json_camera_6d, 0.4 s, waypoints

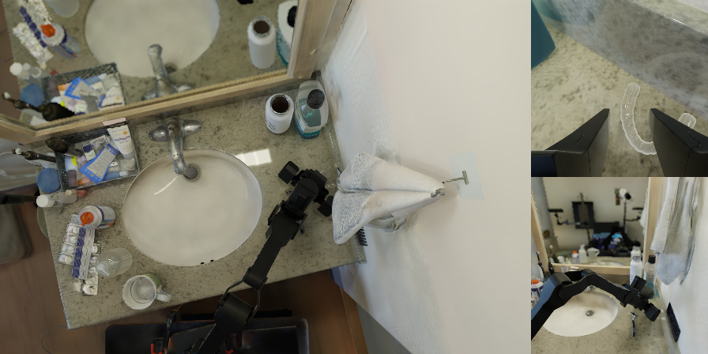R 155 -2 1365, 49 -52 70, 76 65 -5, 27. Camera 1400, 0 -7 -100
{"arm": {"position": [0.155, -0.002, 1.365], "rotation": [0.429, -0.560, -0.709, 0.761, 0.646, -0.050], "gripper": 0.027}}

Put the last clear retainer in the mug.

{"arm": {"position": [0.165, -0.012, 1.387], "rotation": [0.442, -0.549, -0.710, 0.755, 0.655, -0.037], "gripper": 0.029}}
